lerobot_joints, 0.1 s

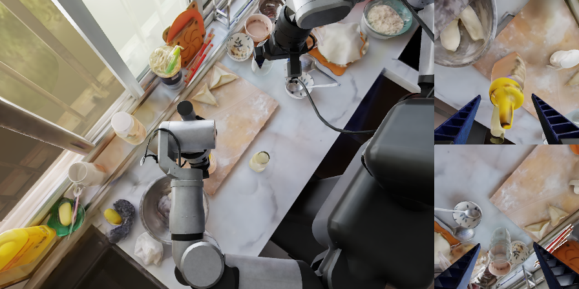R joints -116 -75 97 -98 66 -79 1, 395 -227 267, -3 6 -100, 71 70 2, 88. L joints -90 53 -69 -83 96 90 -9, 416 138 191, -2 0 -100, 73 -69 -2, 88. Camera 296 225 1039, 12 -17 -98, -81 -58 0
{"right_j1.pos": -116.2, "right_j2.pos": -75.0, "right_j3.pos": 96.9, "right_j4.pos": -98.0, "right_j5.pos": 66.1, "right_j6.pos": -79.2, "right_j7.pos": 0.7, "right_grip.pos": 85, "left_j1.pos": -89.7, "left_j2.pos": 53.1, "left_j3.pos": -68.8, "left_j4.pos": -83.2, "left_j5.pos": 95.5, "left_j6.pos": 90.0, "left_j7.pos": -9.4, "left_grip.pos": 85}

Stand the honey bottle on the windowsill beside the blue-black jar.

{"right_j1.pos": -116.2, "right_j2.pos": -75.0, "right_j3.pos": 96.9, "right_j4.pos": -98.0, "right_j5.pos": 66.1, "right_j6.pos": -79.2, "right_j7.pos": 0.7, "right_grip.pos": 86, "left_j1.pos": -89.7, "left_j2.pos": 53.1, "left_j3.pos": -68.8, "left_j4.pos": -83.2, "left_j5.pos": 95.5, "left_j6.pos": 90.0, "left_j7.pos": -9.4, "left_grip.pos": 85}
